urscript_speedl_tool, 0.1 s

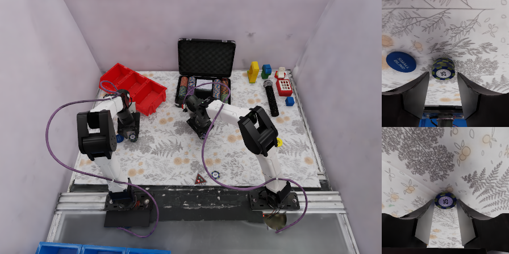R 40 920 508, -14 98 16, 76 0 66, 38. L -308 904 496, 0 100 5, 100 0 8, 50. Camera 935, -2 86 51, 100 2 0

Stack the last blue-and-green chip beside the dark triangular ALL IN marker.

speedl(in_tool([-0.002, -0.005, -0.112, 0.01, -0.07, -0.04]), a=5) # right
rq_move(179) # right
speedl(in_tool([0.009, 0.001, -0.092, 0.00, 0.00, 0.00]), a=5) # left
rq_move(115) # left
